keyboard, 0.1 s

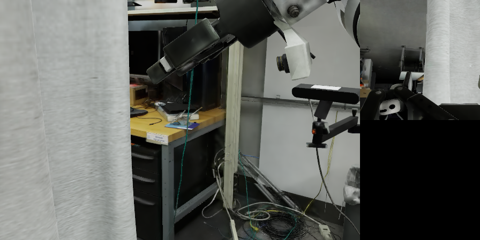R -23 52 466, -77 57 29, -35 0 -94, 87. Camera 544, 0 24 97, 100 0 0

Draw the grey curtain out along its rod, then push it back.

esc
